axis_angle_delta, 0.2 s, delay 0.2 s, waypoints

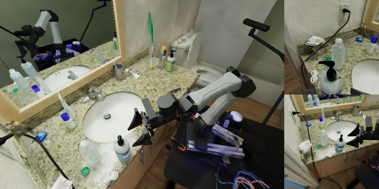R 337 231 153, 79 54 -28, 56 -83 0, 74. Camera 224 480 671, 20 -68 -70, -96 -28 0

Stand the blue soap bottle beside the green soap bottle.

position: 2.7 2.0 -0.7; rotation: 0.32 -0.85 -0.41 0.7
